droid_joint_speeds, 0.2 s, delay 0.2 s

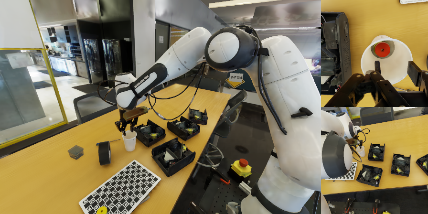R joints -3 35 14 -97 -13 132 20, 675 104 133, 2 -1 -100, 7 100 -1, 44. Camera 117 462 603, 59 -68 -42, -74 -67 4

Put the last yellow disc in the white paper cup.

[0.15, -0.15, 0.05, -0.23, 0.00, 0.04, 0.20, 0.33]
